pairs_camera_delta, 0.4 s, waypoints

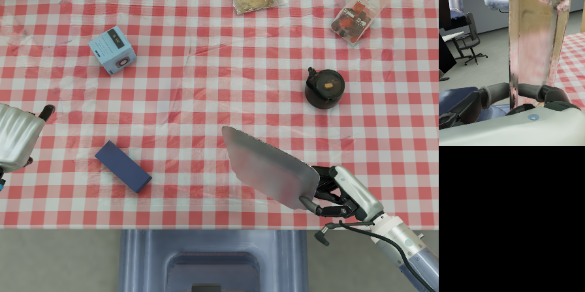R 143 93 657, -98 16 11, -10 -90 43, 1, tips 8 103 99, -10 111 138, -16 91 88, -32 91 75, -50 89 66. L -351 -23 703, 7 3 100, 42 -91 0, 93, tips 14 73 134, 26 152 141, 27 87 81, 43 82 71, 59 85 60. Camera 862, 2 -22 -98

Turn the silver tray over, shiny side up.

R: position x=-7 y=-17 z=+16 rotation rx=+18.5 ry=+14.3 rz=-11.3 grip=-1 thumb thumb_x=+0 thumb_y=+0 thumb_z=+0 index index_x=+0 index_y=+1 index_z=+0 middle middle_x=+0 middle_y=+0 middle_z=+0 little little_x=+0 little_y=+0 little_z=+0 | L: grip=+6
